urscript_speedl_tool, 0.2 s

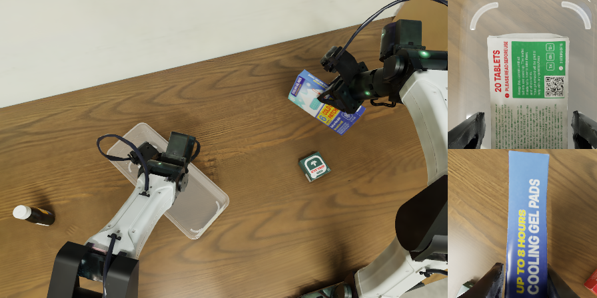R 246 590 377, -43 83 35, 64 2 77, 27. L -172 749 222, -37 87 32, 67 1 74, 59. Camera 776, 0 93 37, 100 0 0

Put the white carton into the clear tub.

speedl(in_tool([0.000, 0.000, 0.000, 0.00, 0.00, 0.00]), a=5) # right
rq_move(255) # right
speedl(in_tool([0.043, 0.018, -0.062, -0.09, 0.07, -0.05]), a=5) # left
rq_move(93) # left
